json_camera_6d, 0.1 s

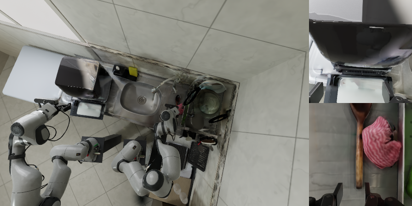R 176 113 1298, 28 5 96, 94 18 -28, 37. L -654 2 970, 3 -37 93, 100 10 1, 89. Camera 1514, 0 -15 -99
{"right": {"position": [0.176, 0.113, 1.298], "rotation": [0.190, -0.982, -0.004, 0.942, 0.183, -0.281], "gripper": 0.037}, "left": {"position": [-0.654, 0.002, 0.970], "rotation": [0.095, -0.922, -0.374, 0.995, 0.099, 0.008], "gripper": 0.089}}

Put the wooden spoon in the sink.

{"right": {"position": [0.185, 0.111, 1.300], "rotation": [0.207, -0.978, -0.002, 0.943, 0.200, -0.265], "gripper": 0.036}, "left": {"position": [-0.654, 0.002, 0.970], "rotation": [0.095, -0.922, -0.374, 0.995, 0.099, 0.008], "gripper": 0.089}}
